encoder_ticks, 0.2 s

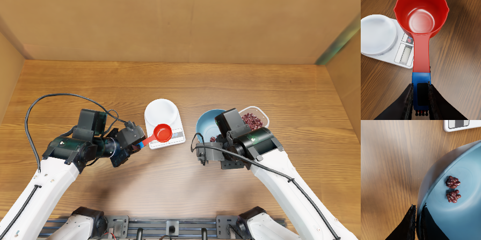R joints 24 69 59 -68 3 -71, 218 -168 162, 25 4 -97, 96 9 25, 4. L joints -11 64 49 -49 28 43, 237 123 169, 29 -53 -79, -87 -49 1, 19. Camera 13 -18 799, 46 -1 -89, 0 -100 1
2320,2832,2716,1275,2083,1239,4,1927,2774,2603,1495,2368,2537,19

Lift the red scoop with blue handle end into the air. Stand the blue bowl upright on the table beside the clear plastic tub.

2202,2674,2645,1203,2085,1250,0,1837,2848,2684,1477,2422,2637,16
